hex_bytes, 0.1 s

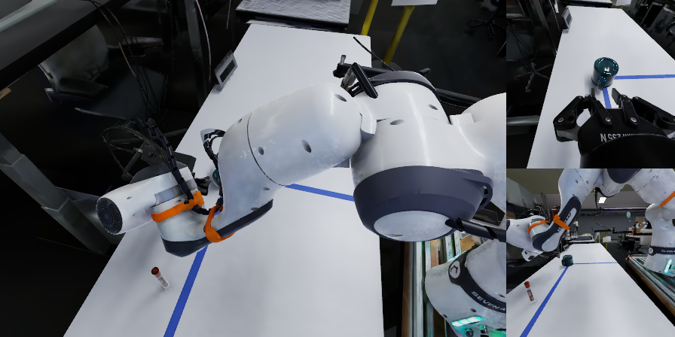R -159 638 490, 29 62 73, 94 -4 -33, 46. Camera 774, 0 77 64, 100 0 0

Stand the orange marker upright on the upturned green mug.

7957FF75F82D7A67D07BC
